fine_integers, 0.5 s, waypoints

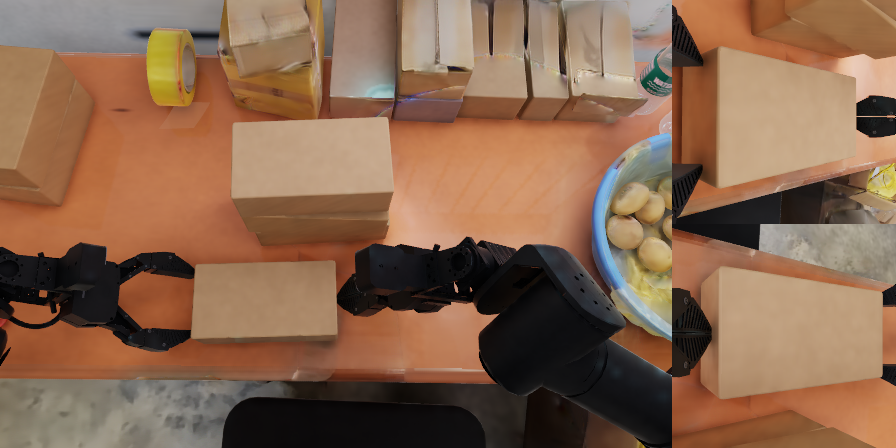R 292 33 55, -5 57 -82, 100 8 -1, 0. L 274 263 43, 7 -73 -67, -100 -9 0, 80. Camera 153 44 801, 32 2 -95, 5 -100 0
29178,3303,5513,-17878,-19404,-5526,0,27352,26321,4298,18209,-16590,8008,8039

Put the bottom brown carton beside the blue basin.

28724,4280,7713,-17448,-19444,-5740,0,27196,25512,6298,17905,-16552,8230,7958
